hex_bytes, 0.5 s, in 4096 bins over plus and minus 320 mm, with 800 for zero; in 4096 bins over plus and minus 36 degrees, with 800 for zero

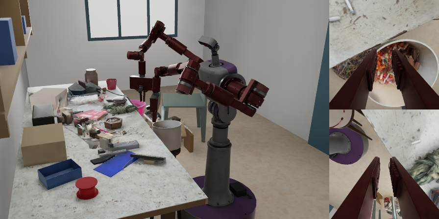R -148 670 2029, -1 100 0, -97 -1 25, 13. L -62 719 1796, -7 100 -1, 10 2 99, 19. Camera 790, 0 34 94, 100 0 0

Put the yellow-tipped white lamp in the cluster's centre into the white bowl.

800800800800800800DB7A7A69293883EBCB668C9A
